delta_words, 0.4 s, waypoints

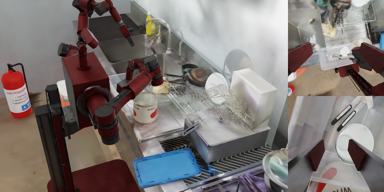R -111 1179 1747, -12 94 31, 74 -12 66, 45. L -84 887 1927, 47 88 -4, 18 -14 -97, 92. Camera 1291, 0 56 83, 100 0 0

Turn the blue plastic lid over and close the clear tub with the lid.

R right 5 up 110 near 105 tipaway 0 close 1 L right 0
